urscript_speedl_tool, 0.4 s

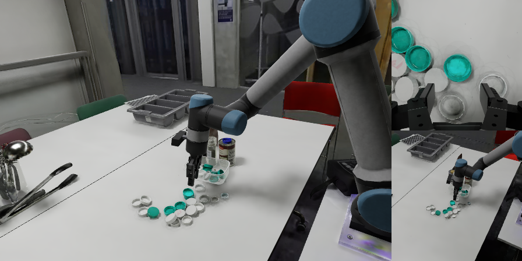R -42 533 770, -16 98 -8, 25 11 96, 49. Camera 617, -3 41 91, 100 6 0

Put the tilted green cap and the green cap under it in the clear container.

speedl(in_tool([0.049, -0.010, 0.007, -0.23, -0.18, 0.49]), a=5)
rq_move(108)
